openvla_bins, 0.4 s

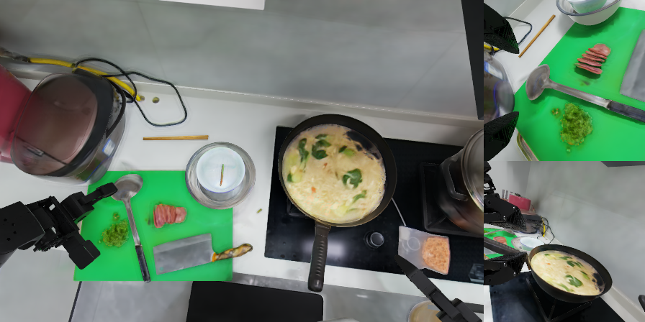R 341 215 695, -55 -64 53, 43 32 84, 35. L -383 105 903, 16 -10 98, -78 59 19, 92. Camera 1021, 0 -34 -94

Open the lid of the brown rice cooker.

128 128 128 128 128 128 97 108 119 115 181 142 79 254
